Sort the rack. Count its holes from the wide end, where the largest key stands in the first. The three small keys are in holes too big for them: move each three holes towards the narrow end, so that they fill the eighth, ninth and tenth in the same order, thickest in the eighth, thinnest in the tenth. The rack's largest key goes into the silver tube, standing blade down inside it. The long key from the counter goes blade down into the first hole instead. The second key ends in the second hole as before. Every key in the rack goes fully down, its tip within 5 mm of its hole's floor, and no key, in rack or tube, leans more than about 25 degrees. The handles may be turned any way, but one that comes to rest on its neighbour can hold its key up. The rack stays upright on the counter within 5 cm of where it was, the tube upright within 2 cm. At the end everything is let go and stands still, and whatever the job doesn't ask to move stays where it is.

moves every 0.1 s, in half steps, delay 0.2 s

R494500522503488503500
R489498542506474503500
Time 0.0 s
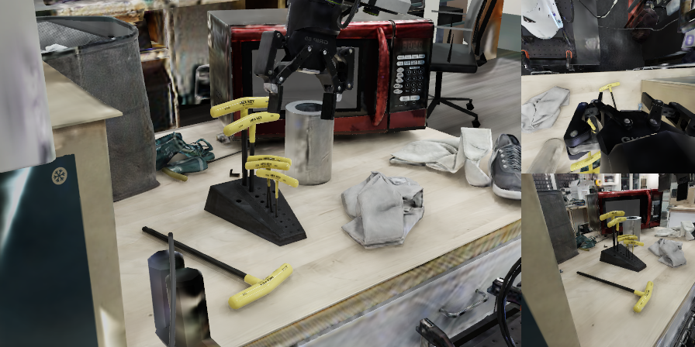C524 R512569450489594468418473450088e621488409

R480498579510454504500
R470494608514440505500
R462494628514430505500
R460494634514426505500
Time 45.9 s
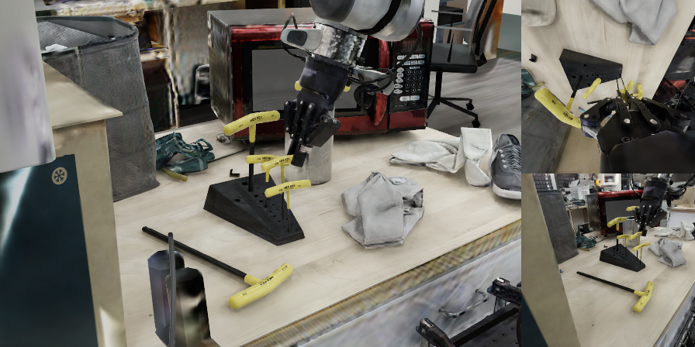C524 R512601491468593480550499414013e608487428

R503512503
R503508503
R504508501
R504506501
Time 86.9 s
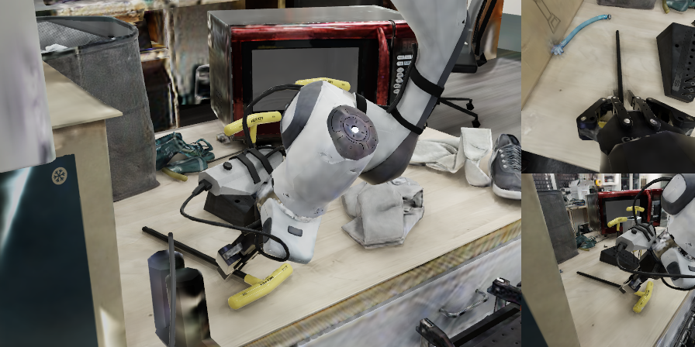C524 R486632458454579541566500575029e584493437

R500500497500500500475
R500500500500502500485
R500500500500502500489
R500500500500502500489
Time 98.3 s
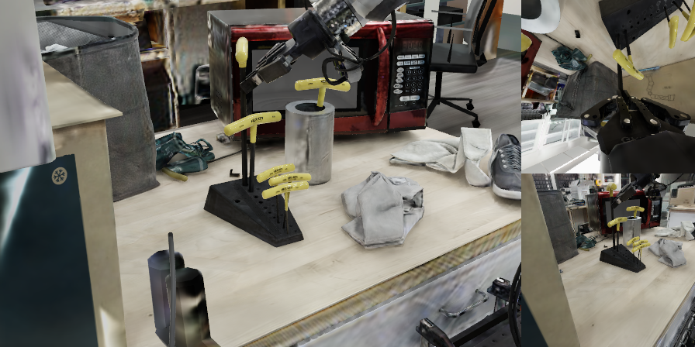C524 R491577520422562498502499400012e602488433

R500516500
R500516497
R500512497
R499506499
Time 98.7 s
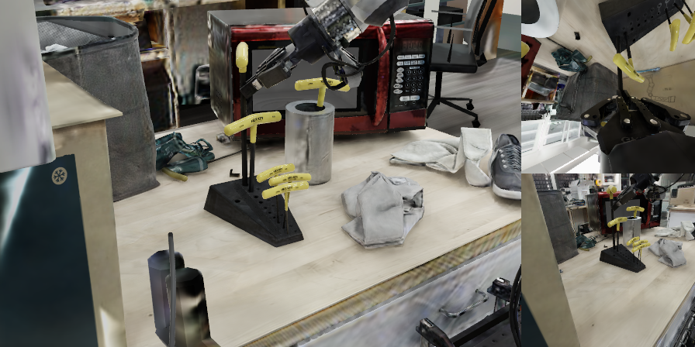C524 R491579520422562498502499400012e601488434

hold
hold
hold
hold
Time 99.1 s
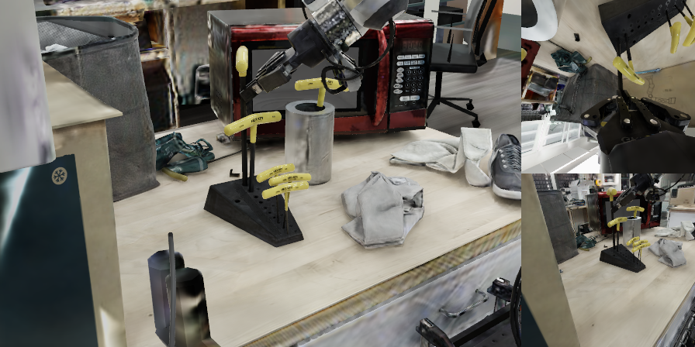C524 R491580520422562498502499400012e601488434

R500498500500500500529
R500498500500500500529
R500498500500500500527
R501498499500500500518
R501500499500500500509
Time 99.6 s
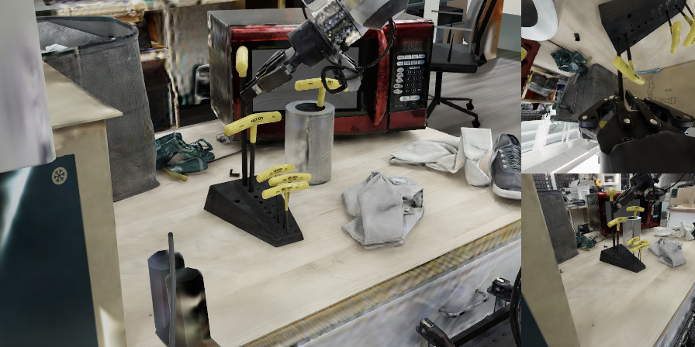C524 R491580520422562498501499400032e601488434

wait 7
R517488499
R534474498
R559456500
R581444497
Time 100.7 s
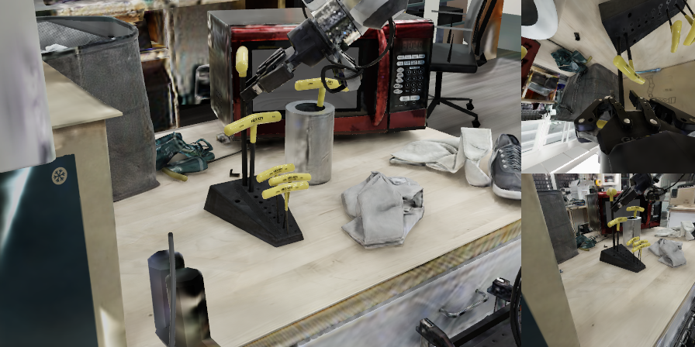C524 R491579520422562499501500400040e602488433

R585446493
R579452488494498497500
R556472483493498496500
R536490481494498495500
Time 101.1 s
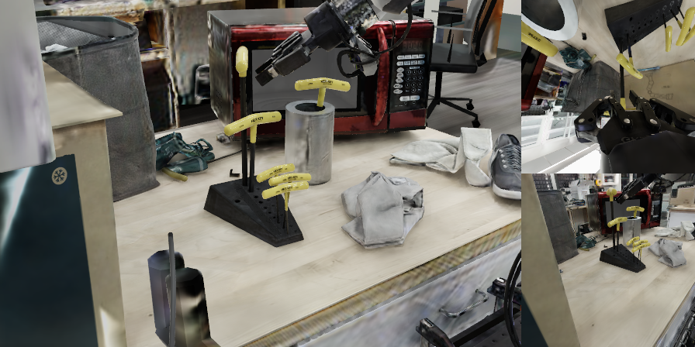C524 R500570522420560501501502400040e606487428

R523504483494498495500
R516510485493498493500
R514510488493498493500
R512508489494498495500
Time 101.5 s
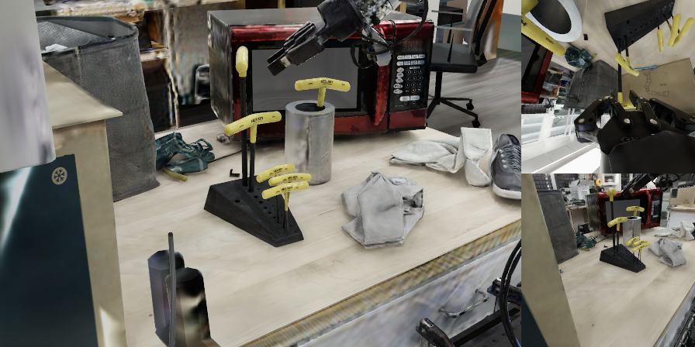C524 R503568521420560501500502400040e609487425

R511506494496498496500
R510502495
R507500498
hold
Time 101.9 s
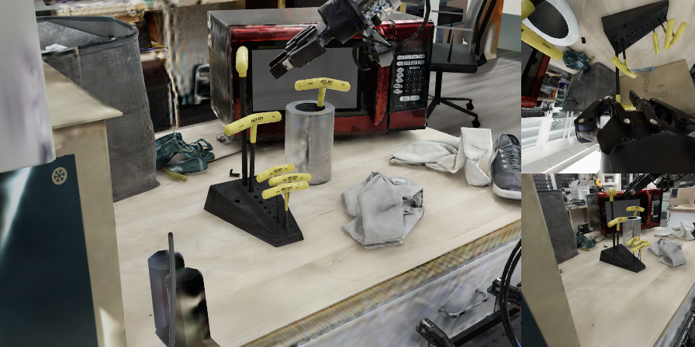C524 R504569520422562499501499400040e609487425

hold
hold
hold
hold
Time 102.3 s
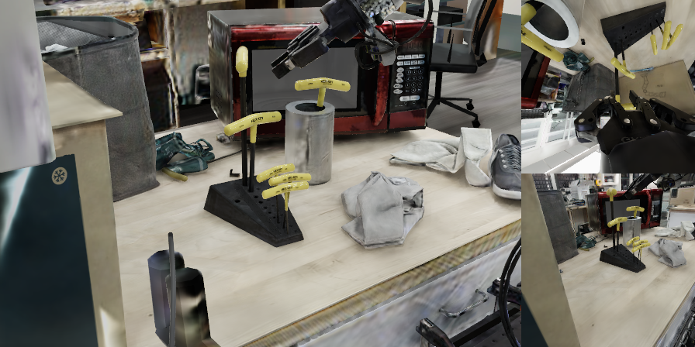C524 R505569520422562498501499400040e609487424

hold
hold
hold
hold
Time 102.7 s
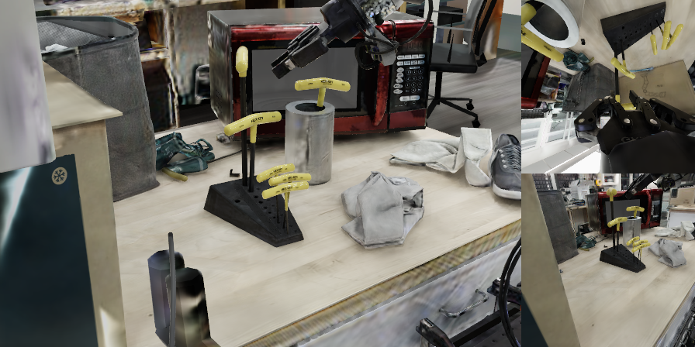C524 R505569520422562498501499400040e609487424

hold
hold
hold
hold
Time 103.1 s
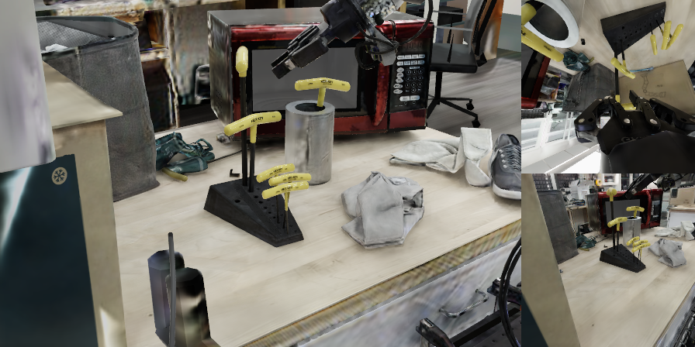C524 R505569520422562498501499400040e609487424

hold
hold
hold
hold
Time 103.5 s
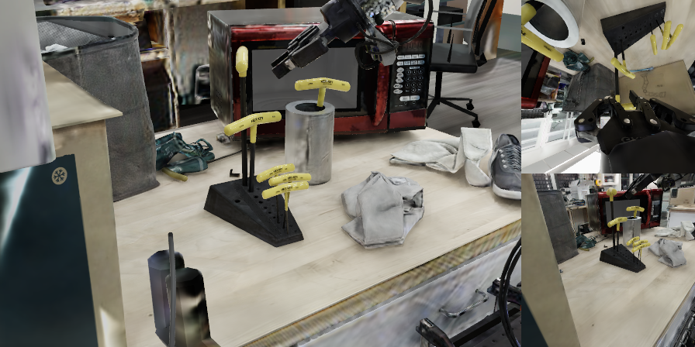C524 R505569520422562498501499400040e609487424

done
